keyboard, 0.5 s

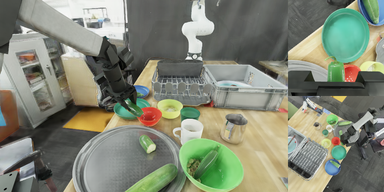R -64 308 499, 13 93 34, 72 -32 61, 29. Camera 405, -2 46 89, 100 5 0

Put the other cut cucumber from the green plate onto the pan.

> a4 f10 s71 k1 e5 j1 x10
